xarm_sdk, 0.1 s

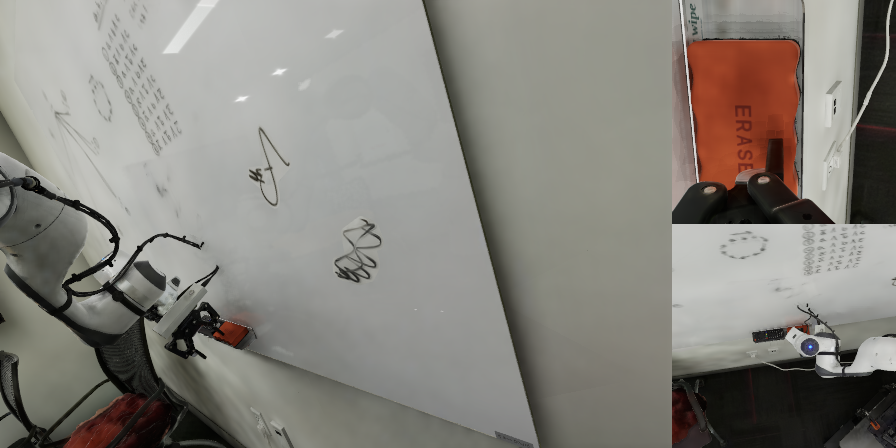R 684 102 227, 29 -19 -94, -78 53 -34, 66. Camera -10 -501 614, 95 22 -23, 13 -93 -34
arm.set_servo_cartesian([684.0, 101.7, 227.0, -159.9, 0.4, -124.0])
arm.set_gripper_position(638)

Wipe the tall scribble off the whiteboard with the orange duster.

arm.set_servo_cartesian([683.2, 101.7, 225.0, -160.2, 0.1, -123.7])
arm.set_gripper_position(635)
